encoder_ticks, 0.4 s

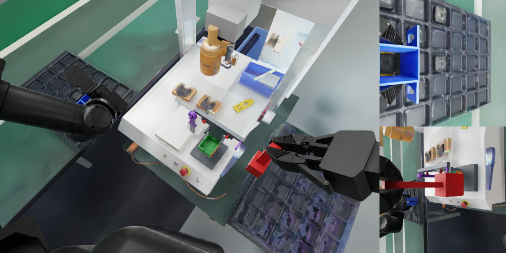R joints 61 -106 -110 -128 65 -73 -11, 324 -135 355, 27 63 -73, -92 39 -1, 10. L joints 58 134 24 -121 162 -61 70, 454 454 79, 23 67 -70, 95 -32 0, 50. Camera 160 -9 711, 42 12 -90, 26 -96 0
2744,845,797,589,2785,1217,1928,10,2709,3567,2322,670,3886,1352,2848,50

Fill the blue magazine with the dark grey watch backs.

2744,845,797,589,2785,1217,1928,0,2723,3556,2326,667,3863,1363,2868,38
